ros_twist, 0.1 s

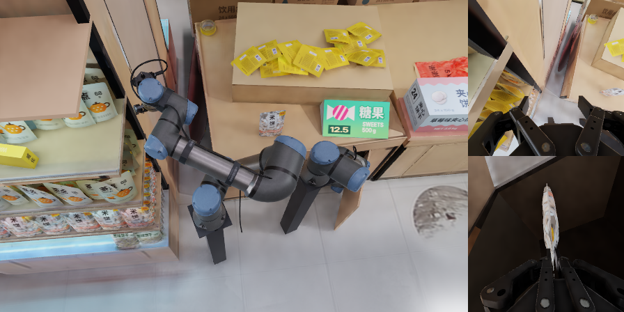R 239 -754 213, 58 -23 -78, 55 82 16, 9. L 366 341 1340, 47 1 -88, 4 -100 0, 87. Camera -491 361 2463, 42 -18 -89, -39 -92 0

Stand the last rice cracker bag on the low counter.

right_twist: {linear: {x: -0.060, y: 0.065, z: 0.007}, angular: {x: -0.06, y: 0.22, z: 0.38}}
right_gripper: {position: 0.009}
left_twist: {linear: {x: 0.000, y: 0.000, z: 0.000}, angular: {x: 0.00, y: 0.00, z: 0.00}}
left_gripper: {position: 0.088}
